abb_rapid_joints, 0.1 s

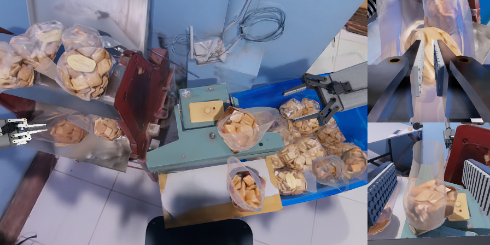R joints -51 74 114 -68 102 118 -78, 473 -185 307, -27 93 -24, 94 30 14, 64. L joints 63 62 -126 -52 -75 96 91, 481 591 34, 39 -72 -58, -91 -40 -12, 10. Camera 191 74 896, 36 2 -93, 4 -100 0
T_ROB_R: MoveAbsJ [-50.6,74.2,113.9,-68.3,102.4,117.5,-78.0], vmax, fine, tool0;
T_ROB_R: g_MoveTo 64.2;
T_ROB_L: MoveAbsJ [63.0,62.3,-125.6,-51.8,-75.3,95.6,91.5], vmax, fine, tool0;
T_ROB_L: g_MoveTo 9.5;

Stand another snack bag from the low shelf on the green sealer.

T_ROB_R: g_MoveTo 65.4;
T_ROB_L: MoveAbsJ [63.3,62.2,-125.9,-51.7,-75.5,95.9,91.3], vmax, fine, tool0;
T_ROB_L: g_MoveTo 5.8;
